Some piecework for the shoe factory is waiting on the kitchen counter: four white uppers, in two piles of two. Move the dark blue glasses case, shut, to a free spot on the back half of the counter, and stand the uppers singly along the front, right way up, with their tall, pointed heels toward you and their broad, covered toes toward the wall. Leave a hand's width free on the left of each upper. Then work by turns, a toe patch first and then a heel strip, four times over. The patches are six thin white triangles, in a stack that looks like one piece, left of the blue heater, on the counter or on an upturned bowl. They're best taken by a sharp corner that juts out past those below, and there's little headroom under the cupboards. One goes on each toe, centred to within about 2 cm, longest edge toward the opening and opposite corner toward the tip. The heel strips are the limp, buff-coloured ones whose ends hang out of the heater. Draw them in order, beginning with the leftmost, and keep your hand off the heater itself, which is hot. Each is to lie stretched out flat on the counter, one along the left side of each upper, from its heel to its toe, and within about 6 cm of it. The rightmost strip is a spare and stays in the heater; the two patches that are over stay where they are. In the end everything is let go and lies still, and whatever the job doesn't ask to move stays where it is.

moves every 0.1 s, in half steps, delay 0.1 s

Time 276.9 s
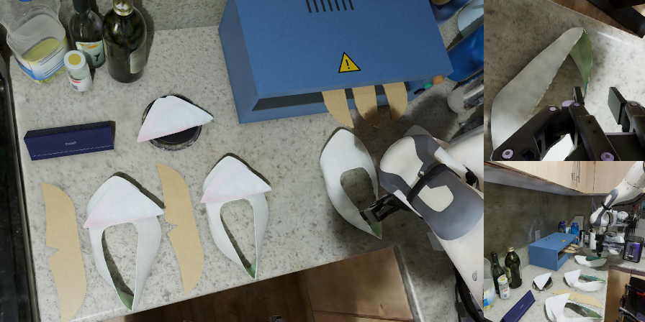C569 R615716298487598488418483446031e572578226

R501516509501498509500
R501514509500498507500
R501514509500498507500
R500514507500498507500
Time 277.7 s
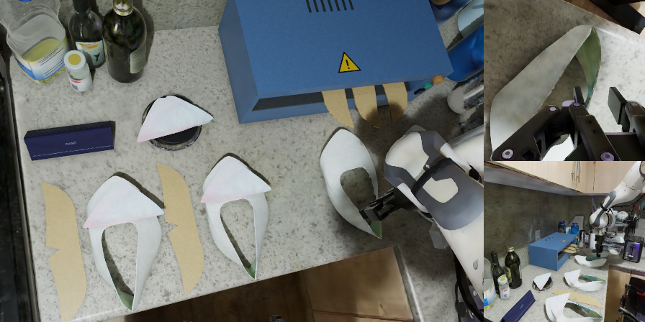C569 R616719299483598488419480445031e574580229

R496496501
R497496500
R498496497
R499496496
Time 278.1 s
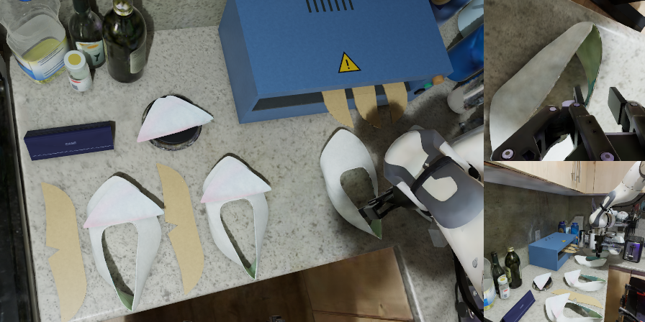C569 R616718300483598489419480444031e574581229

R499496496
R499496496
R498496497
R498496497
R494520492
R490540490
R489548488499502498500
R493556493
R496558498
R498556501
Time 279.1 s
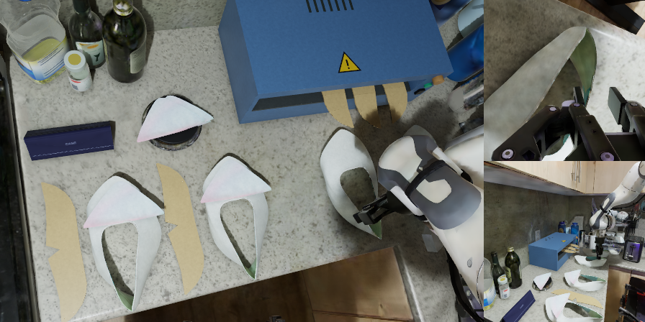C569 R614723297482598487419478445031e574582230

R500546503
R502534506
R503524508
R503516508503500498469
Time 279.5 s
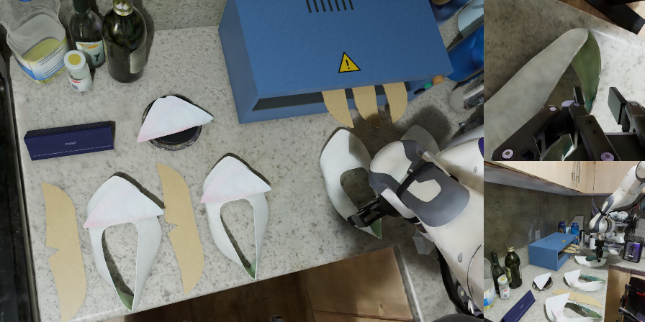C569 R613727297482597487419478446031e575583232

R506514508503500498468
R506514508503500498472
R505514507503498498482
R502512503502498499492
